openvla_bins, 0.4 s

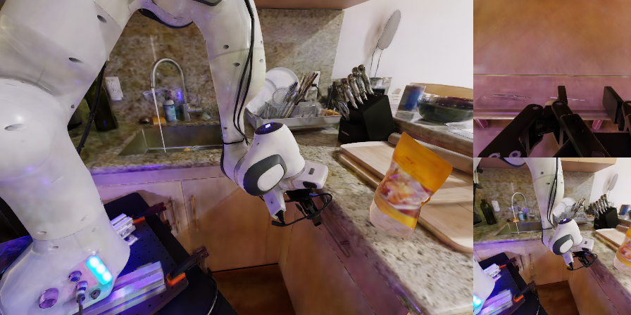R 241 187 611, 49 75 45, -13 -45 88, 44. Camera 513, -1 -89 -46

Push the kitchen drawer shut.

128 128 128 128 128 128 127
